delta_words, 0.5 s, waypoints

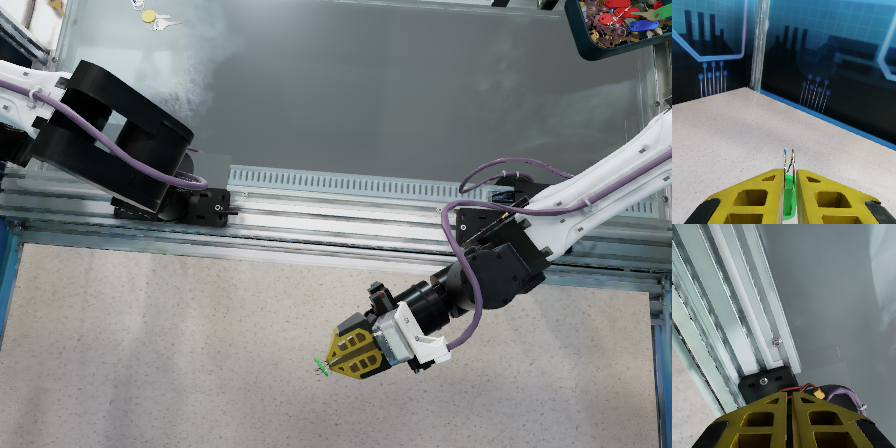R -437 618 250, -6 100 2, 37 0 93, 0. L 0 513 -51, -87 0 -49, -48 -16 86, 5. Camera 752, 0 98 20, 100 0 0

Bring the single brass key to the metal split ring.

R left 37 down 32 away 211 tipaway 4 cw 33 tipleft 7 L right 4 down 6 near 7 tipaway 42 ccw 6 tipleft 25 close 5
